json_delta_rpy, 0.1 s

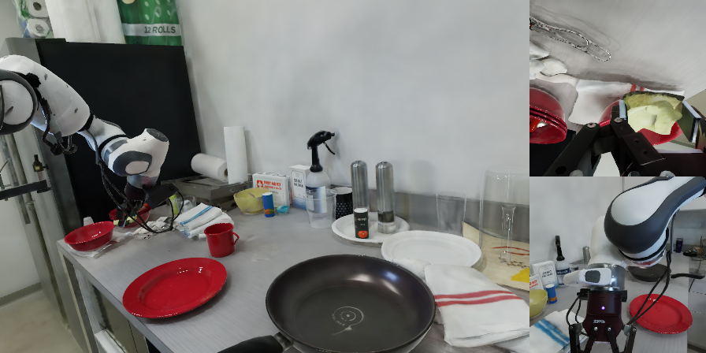R 552 455 109, -24 53 -81, -87 -48 -6, 48. Camera 206 -624 441, 66 71 -23, 70 -70 -12

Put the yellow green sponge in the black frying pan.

{"arm": {"position": {"x": 2.2, "y": -14.1, "z": -0.2}, "rotation": {"roll": 0.0, "pitch": 0.1, "yaw": -1.7}, "grip": 0.56}}
